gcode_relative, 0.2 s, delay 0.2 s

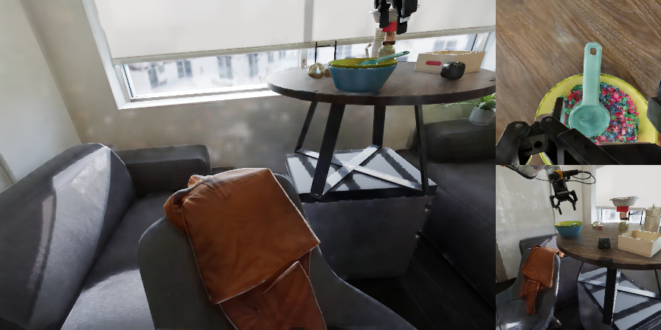R 604 -146 147, 5 -29 -96, -87 45 -18, 82. Camera 175 521 160, 78 -41 -47, -50 -87 -7

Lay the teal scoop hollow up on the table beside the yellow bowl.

G91 G1 X-0.3 Y0.5 Z0.3 A0.1 B-0.2 C0.0 S81.8
